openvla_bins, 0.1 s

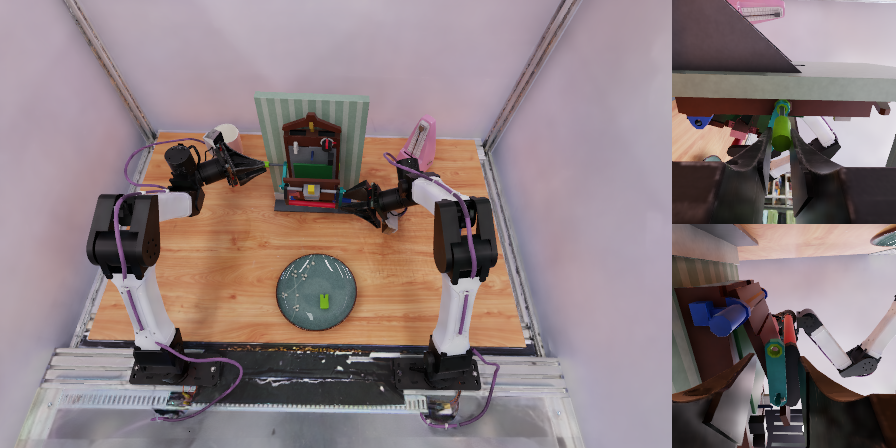R 27 -58 947, -89 20 41, -6 83 -56, 39. L -196 -151 913, 88 -39 26, 3 -51 -86, 16. Camera 917, 2 -50 -86

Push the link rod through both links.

128 128 128 128 128 128 118 128 128 128 128 128 128 0
